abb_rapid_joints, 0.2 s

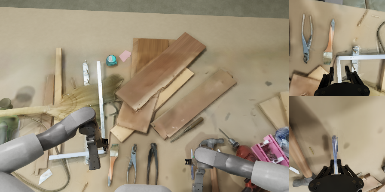R joints 101 57 -126 -124 -28 -17 59, 305 -204 40, 11 0 -99, 0 100 0, 9. L joints -128 53 135 -113 -14 -30 -72, 320 226 144, -14 -3 -99, -22 98 0, 31. Camera 67 12 1170, 46 3 -89, 7 -100 0
T_ROB_R: MoveAbsJ [101.0,57.4,-126.1,-123.7,-27.5,-16.7,59.3], vmax, fine, tool0;
T_ROB_R: g_MoveTo 9.3;
T_ROB_L: MoveAbsJ [-127.8,52.8,134.7,-112.7,-14.0,-30.0,-72.3], vmax, fine, tool0;
T_ROB_L: g_MoveTo 31.2;

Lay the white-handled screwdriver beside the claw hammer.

T_ROB_R: MoveAbsJ [99.6,57.7,-127.2,-124.4,-29.2,-15.6,58.6], vmax, fine, tool0;
T_ROB_R: g_MoveTo 0.0;
T_ROB_L: g_MoveTo 31.6;
